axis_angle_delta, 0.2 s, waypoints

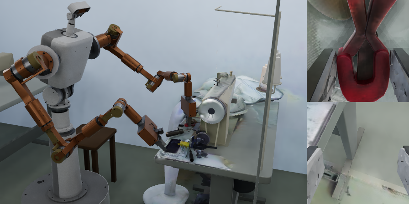R 594 -234 111, 63 22 -74, 33 -94 0, 39. L 594 238 32, 6 -2 -100, 53 -85 5, 26. Camera 1044 -1617 858, -32 88 -34, 94 34 0

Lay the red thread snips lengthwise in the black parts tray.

right gripper: 4.0
left position: -0.8 -2.5 2.5; rotation: -0.10 -0.11 0.99 3.5; gripper: 1.3
